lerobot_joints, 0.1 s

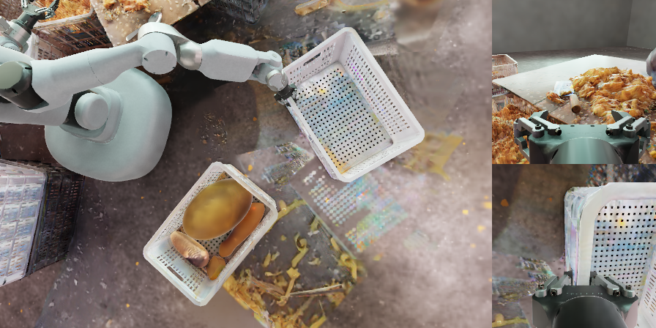R joints -170 -34 26 32 83 4 -35, 247 -859 245, -12 -34 -93, 71 -69 16, 22. L joints 105 -79 -33 -128 -9 14 4, 416 201 438, 95 -15 -28, -15 -99 0, 102. Camera -41 -905 1438, -1 14 -99, 26 -96 -14
{"right_j1.pos": -170.4, "right_j2.pos": -33.6, "right_j3.pos": 26.1, "right_j4.pos": 32.4, "right_j5.pos": 82.9, "right_j6.pos": 4.3, "right_j7.pos": -35.2, "right_grip.pos": 22, "left_j1.pos": 104.7, "left_j2.pos": -79.1, "left_j3.pos": -32.5, "left_j4.pos": -128.3, "left_j5.pos": -9.5, "left_j6.pos": 13.8, "left_j7.pos": 4.0, "left_grip.pos": 100}

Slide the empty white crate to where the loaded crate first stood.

{"right_j1.pos": -169.9, "right_j2.pos": -33.6, "right_j3.pos": 26.0, "right_j4.pos": 32.5, "right_j5.pos": 82.7, "right_j6.pos": 4.5, "right_j7.pos": -35.8, "right_grip.pos": 0, "left_j1.pos": 104.7, "left_j2.pos": -79.1, "left_j3.pos": -32.5, "left_j4.pos": -128.3, "left_j5.pos": -9.5, "left_j6.pos": 13.8, "left_j7.pos": 4.0, "left_grip.pos": 100}
